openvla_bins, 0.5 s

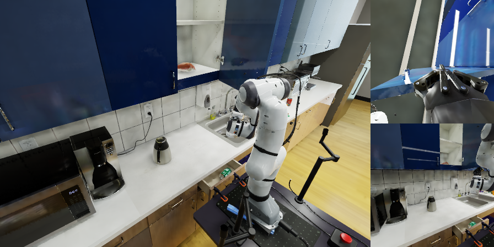R 407 -239 1188, 25 -96 -10, -44 -21 87, 0. Camera 994, 0 -86 -52

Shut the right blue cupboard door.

82 136 113 111 135 125 1
